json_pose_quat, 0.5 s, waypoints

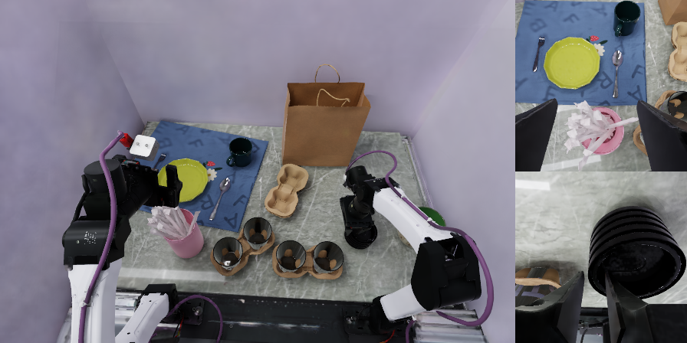R 251 -241 74, 13 1 -99, 9 -100 1, 25. L 238 288 351, 89 -16 -44, -17 -99 1, 87. Camera -120 39 935, 56 3 -83, 5 -100 0
{"right": {"position": [0.251, -0.241, 0.074], "rotation": [0.000, 0.997, 0.043, 0.064], "gripper": 0.025}, "left": {"position": [0.238, 0.288, 0.351], "rotation": [0.048, 0.845, -0.071, 0.528], "gripper": 0.087}}

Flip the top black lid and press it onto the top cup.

{"right": {"position": [0.257, -0.239, 0.074], "rotation": [-0.004, 0.996, 0.047, 0.080]}, "left": {"rotation": [0.048, 0.845, -0.072, 0.528]}}
